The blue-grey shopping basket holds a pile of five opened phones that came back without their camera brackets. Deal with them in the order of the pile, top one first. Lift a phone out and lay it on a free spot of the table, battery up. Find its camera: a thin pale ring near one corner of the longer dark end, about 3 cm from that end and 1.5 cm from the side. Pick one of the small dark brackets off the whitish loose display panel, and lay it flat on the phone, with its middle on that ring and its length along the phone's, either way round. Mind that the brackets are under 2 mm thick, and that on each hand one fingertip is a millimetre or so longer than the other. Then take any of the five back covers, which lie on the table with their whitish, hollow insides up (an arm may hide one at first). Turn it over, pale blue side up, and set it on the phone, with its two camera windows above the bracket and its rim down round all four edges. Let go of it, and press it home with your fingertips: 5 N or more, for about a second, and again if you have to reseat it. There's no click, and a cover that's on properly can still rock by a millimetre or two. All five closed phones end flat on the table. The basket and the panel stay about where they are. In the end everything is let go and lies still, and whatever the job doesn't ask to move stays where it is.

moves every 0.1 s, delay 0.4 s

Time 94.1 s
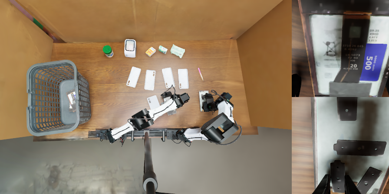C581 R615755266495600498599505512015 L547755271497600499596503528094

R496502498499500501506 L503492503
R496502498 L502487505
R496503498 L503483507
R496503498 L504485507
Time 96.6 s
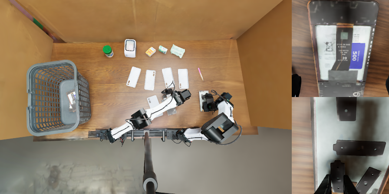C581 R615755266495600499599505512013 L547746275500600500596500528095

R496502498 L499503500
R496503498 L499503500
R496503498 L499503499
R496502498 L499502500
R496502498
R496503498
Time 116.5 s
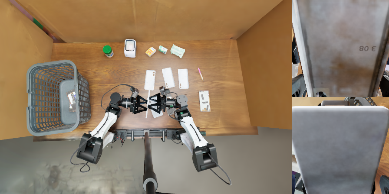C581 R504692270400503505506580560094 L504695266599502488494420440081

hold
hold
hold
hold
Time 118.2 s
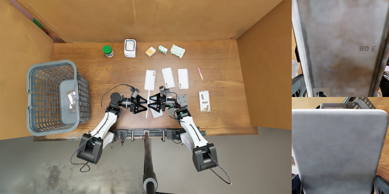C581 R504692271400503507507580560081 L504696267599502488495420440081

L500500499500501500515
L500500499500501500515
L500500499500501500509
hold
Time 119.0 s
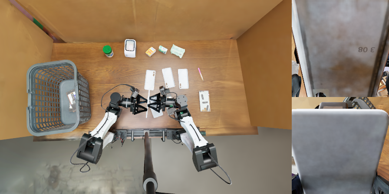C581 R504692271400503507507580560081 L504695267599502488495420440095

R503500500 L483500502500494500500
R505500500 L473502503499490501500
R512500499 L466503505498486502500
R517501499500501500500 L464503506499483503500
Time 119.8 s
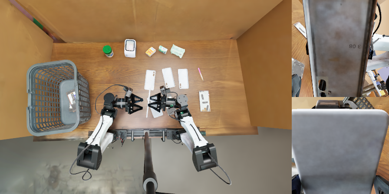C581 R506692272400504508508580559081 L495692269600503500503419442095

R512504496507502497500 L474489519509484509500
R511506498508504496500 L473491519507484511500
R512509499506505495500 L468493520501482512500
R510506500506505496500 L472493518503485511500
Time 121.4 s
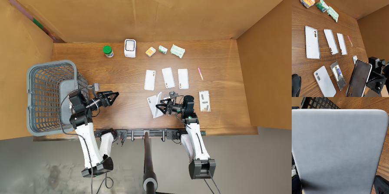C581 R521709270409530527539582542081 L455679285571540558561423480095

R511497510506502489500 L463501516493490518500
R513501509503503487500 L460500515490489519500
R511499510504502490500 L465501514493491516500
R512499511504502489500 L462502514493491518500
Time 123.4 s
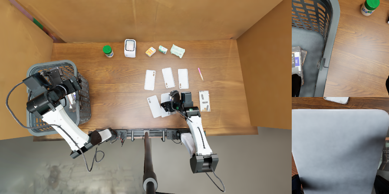C581 R536726272448582524585547524081 L400667294491584554595490531095

R506498507500498490500 L452509483491492508500
R505496507501499492500 L463510487492494506500
R506497508501499491500 L464515487491494505500
R507498508500499489500 L461519485491493505500
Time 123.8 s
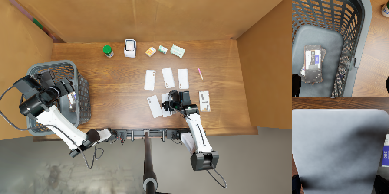C581 R538729272457588520589539523081 L388667290480584550593500538095

R506499508500499489500 L460519486491493505500
R508500508500499487500 L462528487490494503500
R509500508499499486500 L465538488488495500500
R508498508500500488500 L472539489488495499500
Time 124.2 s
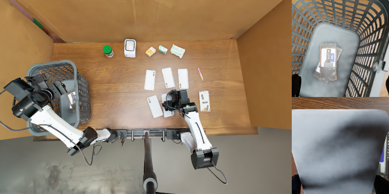C581 R540731272466592517592530523081 L378668286472585544590507544095

R508499509500500489500 L479548490487496496500
R508499508500500488500 L483552491487497494500
R507500508500500488500 L485554491488497493500
R507501508501500488500 L488557493488498492500
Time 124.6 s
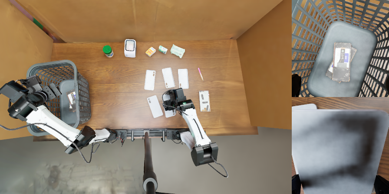C581 R542733272478597512595518525081 L368672283466586538587512548095

R508502509501500489500 L492559493488499491500
R508503508500500489500 L494561493487499490500
R506501508501500492500 L494550493489499492500
R504501508502501494500 L495550493489499492500
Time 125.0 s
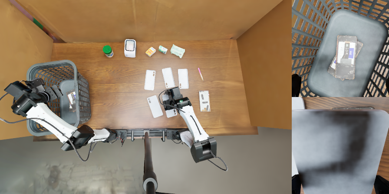C581 R544736272490599508596508527081 L364684282470590531586512549095

R503503508502501495500 L496552493489499492500
R502507508501500495500 L496559492488499491500
R501506507501500496500 L497552492489499492500
R501508505501501497500 L498551491489499492500
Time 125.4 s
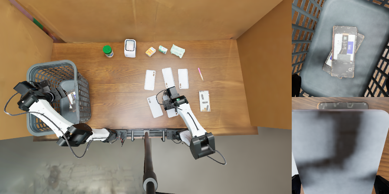C581 R546739272500600506596499528081 L363697282478595524588509548095

R501510504 L498552491489499492500
R502514502 L498558491488499490500
R503513498 L500552490489499491500
R503512497 L500546490490499493500
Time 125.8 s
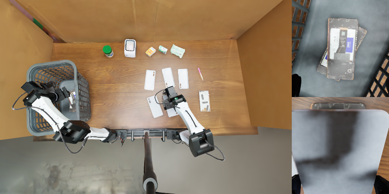C581 R546741273504600506596494529081 L363709282485597517588505547095

R502510498 L500539490491499494500
R502510498 L500538490491499494500
R502509498 L500538490491499494500
R502507498 L500534490492499495500
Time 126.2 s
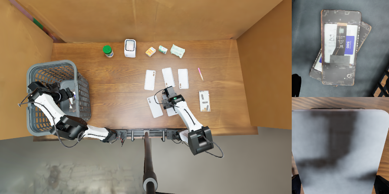C581 R546745275505600507596493528081 L363721283492599511588502547095

R502506498 L501530489493499496500
R502506498 L501528489493499496500
R502506498 L501527489493499496500
R502506498 L501528489493499496500
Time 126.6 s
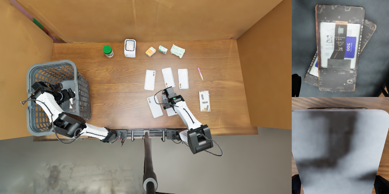C581 R546747275505600507596493528081 L362728283497600507588499547095

R502506498 L501528489493499496500
R502505498 L501525489493499496500
R502503498 L501523489493499497500
R501502499 L501519489494499498500
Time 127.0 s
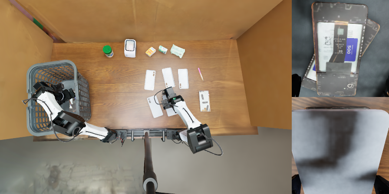C581 R546748275505600507596493528081 L362731283499600506588499547095

R501502499 L501517489495499498500
R501502499 L501517489495499498500
L501517489495499498500
L501514490495499498500
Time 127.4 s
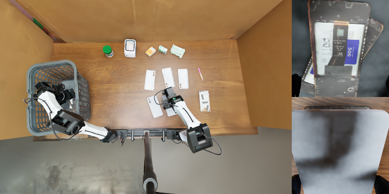C581 R546749274505600507596493528081 L362734283500600504588498547095

L501510494496500499500
L501505497
L500502499
hold
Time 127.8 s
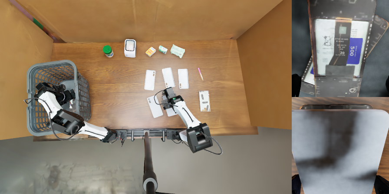C581 R547750274506600506596493528081 L362736281501600502588498547095

hold
hold
R500503500500499500509
R500506501499499500500
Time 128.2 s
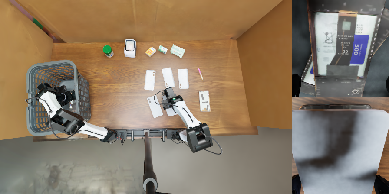C581 R547750274506600506596493528081 L363738280502600499588499548095

R500508500498499499500
R500509500
R500505502
R501502504500500499500
R501500505502500499500
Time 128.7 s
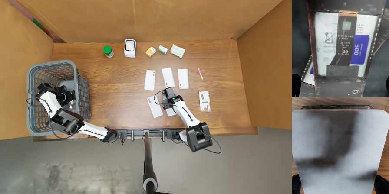C581 R547751274506600506596493528081 L363738280502600499588499548095

R500499507
R500498507
R500499505
R500500505
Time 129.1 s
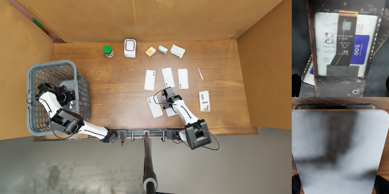C581 R547753274507600505596492528081 L363738280502600499588499548095

R500501506
R500501506
R500502506
R500502506
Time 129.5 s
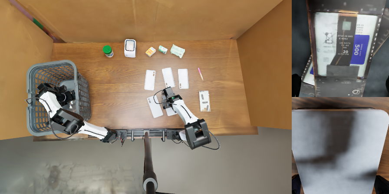C581 R547753275507600506596492528081 L363738280502600499588499547095

R500502506
R501500505
R501500504
R501500504
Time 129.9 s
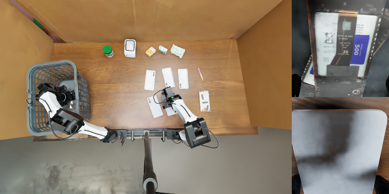C581 R547755276507600506596492528081 L363738280502600499588499547095

R501500504
R501500504
R501500504
R500500504
R500500503
R500500503
R500499503
R500499503
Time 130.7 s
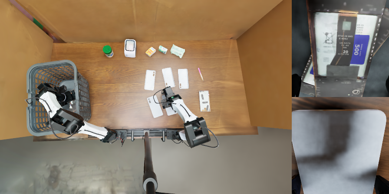C581 R546755276507600506596492528081 L363738280502600499588499547095

R500499503
R500499503
R500499502
R500499502
R500499502
R500499502
R500499502501500499514
R500499502501500499508
hold
R500500500
R500500500
hold
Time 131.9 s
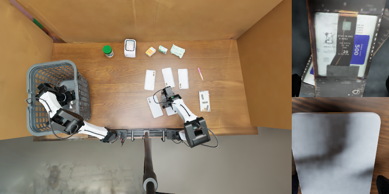C581 R547755277508599507595491528089 L362738280502600499588499547095

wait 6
R499492503503500501500
R497485507507500502500
R497485507506500502500
R497486505505500503500
R497489503503500503500
R497490502503500503500
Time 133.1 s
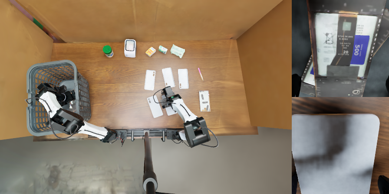C581 R547755277508599508595490528090 L362738280502600499588499547095

R497490502503500503500
R497490502503500503500
R497493501502500502500
R498496499
R498499498
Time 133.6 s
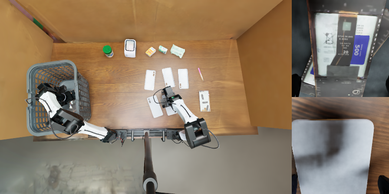C581 R547753279508599511595489528090 L362738280502600499588499547095

R498499498
R499500499
hold
R499501499
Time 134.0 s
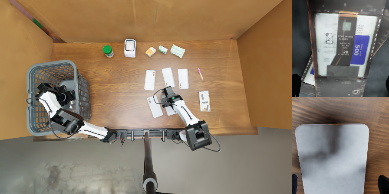C581 R546751280507599514596490528090 L362738280502600499588499547095

R499503497498500500500
R499505497
R499505497
R500504498
R500504498
R500504498
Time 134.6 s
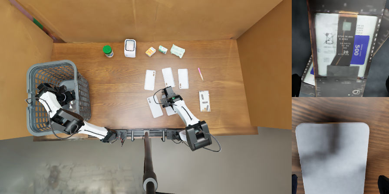C581 R546751279507599513596490528090 L362738280502600499588499547095

R500504498
R501504498
R501504498
R501504498
R500503498
R500502499
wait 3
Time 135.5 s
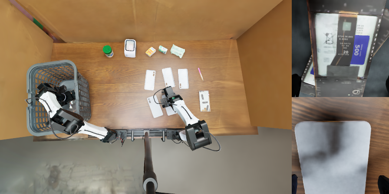C581 R546752279507599512596490527090 L362738280502600499588499547095

hold
R499502498497499505460
R498503498495499510460
R498502498496498509481
R497501499498497506500
R497503498498497503500
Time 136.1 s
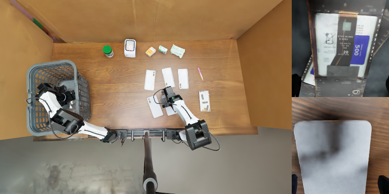C581 R546752279506599511596491527079 L362738280502600499588499547095

R500505497497498501500
R501506496497498500500
R502506496497499499500
R502508495496499499500
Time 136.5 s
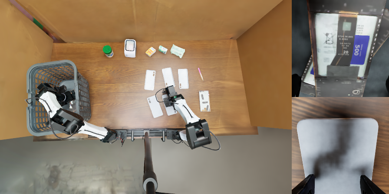C581 R546753278499600508596499527050 L362738280502600499588499547095

R503510494495499499500
R503510494495499499500
R503509495495499499500
R503509495496499499500
R503509494496499499500
R503509494496499499500
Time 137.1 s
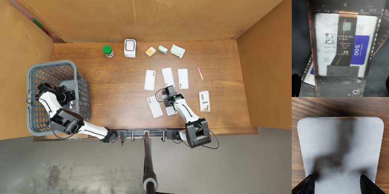C581 R545754278499600506596500528050 L362738280502600499588499547095

R503509494496499499500
R503509494496499499500
R503509494496499499500
R503509494496499499500
R503509494496499499500
R503509494496499499500
R503509494496499499500
R503509494496499499500
R503509494496499499500
R503509494496499499500
R503509494496499499500
R503509494496499499500
R503509494496499499500
R503509494496499499500
R503509495496499499500
R503509494496499499500
R503509494496499499500
R503509494496499499500
R501497500501499501500
R499486505506499502500 L500501500
R498474511512499504500 L500504500500502500500
R496464516516499505500 L500506501
R505471511512500504473 L501509500500504499500
R514484504506502502473 L502512499499504498500
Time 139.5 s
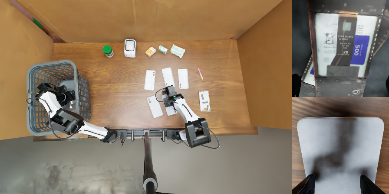C581 R545754278499600506596500528050 L362738280502600499588499547095

R528492497501504501487 L503514498499503498500
R537494492499505500500 L504515497499502498500
R540494491498504500500 L506515496498501498500
R539494491499503500500 L509516494497501497500
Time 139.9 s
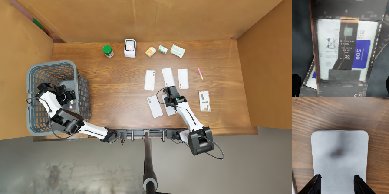C581 R545745281495598518596500526030 L361738281500600500589500546095

R539494490498503500500 L508517494497501497500
R540494489498503500500 L508517494498501497500
R528494492 L508515494498501497500
R528493494500500500500 L509512493497501496500
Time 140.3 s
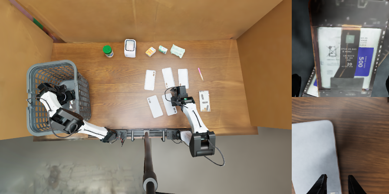C581 R558744280496598517599501516024 L360740282499600501589500545095

R532492494500502500500 L508510493497501496500
R540491494500504500500 L507509494498501497500
R529490499 L507508494498501497500
R530489502501500500500 L508507494498501497500
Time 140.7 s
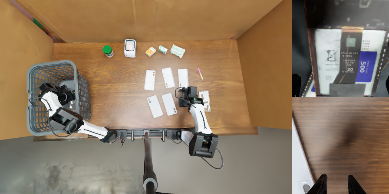C581 R570744277497599513600501509024 L360743282499600501590500544095

R534489502501501500500 L506506495
R542490499500504500500 L504504497
R531491501 L503502499
R531491501500501499500 L502502499
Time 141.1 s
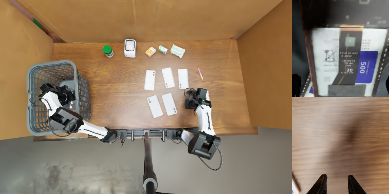C581 R581744273498599511600502501024 L361744281500600500590500544095

R535491500500502499500 L501501499
R543491499499504499500
R532491500
R533495500500501499500
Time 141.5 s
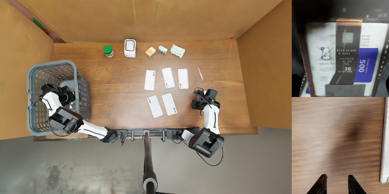C581 R592743272498600509600503494024 L362745280501600499590499543095

R537497498499502498500
R536498497499503498500
R533502498499502498500
R530505498499502498500
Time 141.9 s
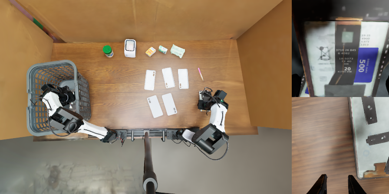C581 R603743270498600507599503487024 L362745280501600499590499543095

R529506499499501498500
R522502501500500497500
R521500502501500496500
R520500502501500496500
